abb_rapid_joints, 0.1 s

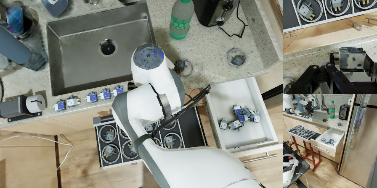R joints 4 28 14 -97 -7 126 23, 650 192 94, 2 3 -100, 7 100 3, 51. Camera 444 181 850, 26 5 -97, -4 -100 -6
MoveAbsJ [3.7,28.1,14.4,-96.9,-7.3,125.5,23.3], vmax, fine, tool0;
g_MoveTo 51.4;

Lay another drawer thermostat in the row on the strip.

MoveAbsJ [8.1,41.4,14.9,-79.5,-11.9,119.5,16.3], vmax, fine, tool0;
g_MoveTo 10.9;
